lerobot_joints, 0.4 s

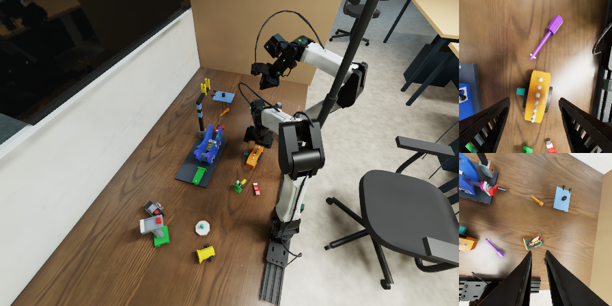R joints -22 58 67 -68 -2 -38, 223 -330 241, 47 -16 -87, 21 -94 28, 21. L joints -62 103 75 -45 6 28, 176 -103 91, 6 -29 -96, -100 0 -6, 72. Camera 117 508 782, 19 -59 -79, -95 -31 0
{"right_j1.pos": -22.0, "right_j2.pos": 58.3, "right_j3.pos": 66.6, "right_j4.pos": -68.4, "right_j5.pos": -2.1, "right_j6.pos": -37.5, "right_grip.pos": 22, "left_j1.pos": -61.6, "left_j2.pos": 103.2, "left_j3.pos": 74.6, "left_j4.pos": -45.2, "left_j5.pos": 5.8, "left_j6.pos": 28.4, "left_grip.pos": 75}

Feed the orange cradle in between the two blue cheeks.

{"right_j1.pos": -29.4, "right_j2.pos": 57.5, "right_j3.pos": 64.3, "right_j4.pos": -66.5, "right_j5.pos": -0.9, "right_j6.pos": -36.8, "right_grip.pos": 23, "left_j1.pos": -61.9, "left_j2.pos": 108.6, "left_j3.pos": 79.6, "left_j4.pos": -48.3, "left_j5.pos": 9.2, "left_j6.pos": 36.0, "left_grip.pos": 76}
